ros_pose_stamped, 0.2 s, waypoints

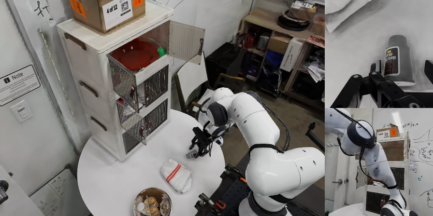R 479 -238 21, 24 53 -81, 92 -40 0, 66. Camera 5 539 1357, 48 -50 -72, -72 -69 0
pose: {position: {x: 0.4788, y: -0.2380, z: 0.0214}, orientation: {x: -0.796, y: -0.522, z: -0.256, w: 0.166}}
gripper: {position: 0.0656}

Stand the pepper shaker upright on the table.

pose: {position: {x: 0.4747, y: -0.2309, z: 0.0334}, orientation: {x: -0.836, y: -0.536, z: -0.098, w: 0.064}}
gripper: {position: 0.0663}
